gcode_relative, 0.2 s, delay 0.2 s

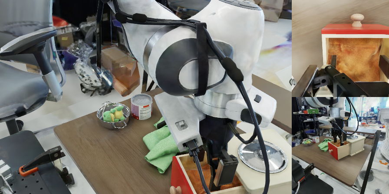R 566 -139 91, -3 1 -100, 32 95 0, 74. Camera 235 -422 546, 46 70 -54, 84 -55 0

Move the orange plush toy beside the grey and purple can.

G91 G1 X-0.3 Y-0.3 Z-5.6 A-0.2 B0.0 C0.0 S74.9
